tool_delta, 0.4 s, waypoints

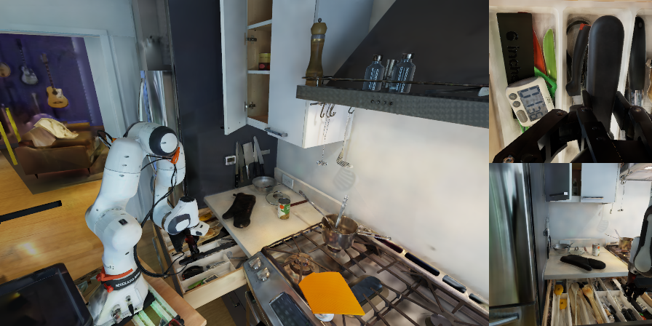R -258 892 924, 1 100 1, -49 0 87, 27. Camera 867, 0 38 93, 100 0 0

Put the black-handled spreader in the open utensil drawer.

R499500564500501500473
